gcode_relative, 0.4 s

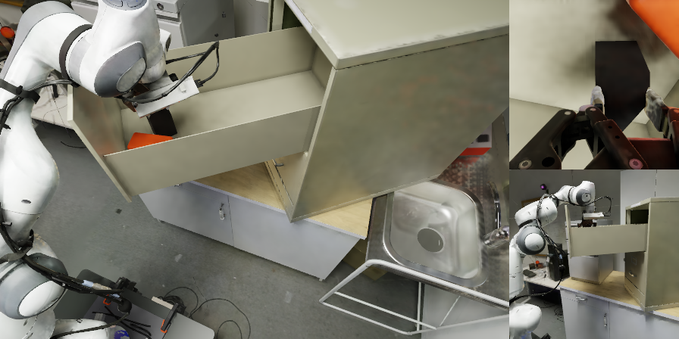R 568 -1 543, 18 25 -95, -82 57 -1, 50. Camera 149 -455 1115, 52 21 -83, 40 -92 2

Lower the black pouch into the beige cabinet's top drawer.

G91 G1 X-0.4 Y0.0 Z0.1 A0.0 B0.0 C0.0 S18.1
